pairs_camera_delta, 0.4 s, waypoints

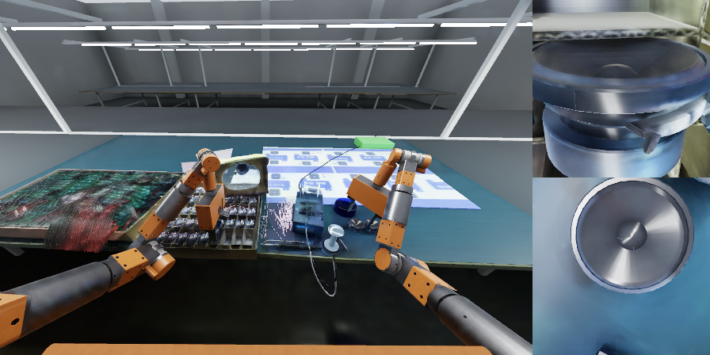R 390 158 712, -4 79 62, 59 52 -62, 84. L -187 200 636, 0 92 39, -2 39 -92, 59. Base. Camera 612, 0 -83 -56

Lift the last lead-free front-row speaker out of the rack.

R: position x=+2 y=-20 z=-14 rotation rx=+5.7 ry=-0.7 rz=+3.1 grip=+1 | L: position x=+0 y=-20 z=-12 rotation rx=-0.1 ry=+0.2 rz=-0.2 grip=-41 | base forward=+0 left=+0 turn_left=+0.0
